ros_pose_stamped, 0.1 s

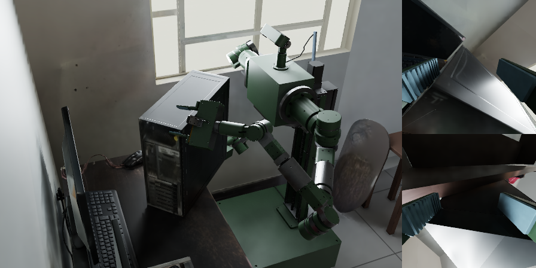R 319 -77 -12, 81 56 20, -57 82 0, 86. L 533 251 432, 64 -76 -15, -47 -54 70, 86. Camera 871 1411 1201, -28 -78 -56, -94 34 0
right_pose: {position: {x: 0.3189, y: -0.0773, z: -0.0121}, orientation: {x: -0.188, y: 0.602, z: 0.230, w: 0.741}}
right_gripper: {position: 0.0860}
left_pose: {position: {x: 0.5327, y: 0.2515, z: 0.4318}, orientation: {x: 0.759, y: -0.031, z: 0.439, w: 0.480}}
left_gripper: {position: 0.0856}

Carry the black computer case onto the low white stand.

right_pose: {position: {x: 0.3181, y: -0.0770, z: 0.0037}, orientation: {x: -0.188, y: 0.587, z: 0.233, w: 0.752}}
right_gripper: {position: 0.0857}
left_pose: {position: {x: 0.5405, y: 0.2593, z: 0.4328}, orientation: {x: 0.759, y: -0.026, z: 0.437, w: 0.482}}
left_gripper: {position: 0.0860}
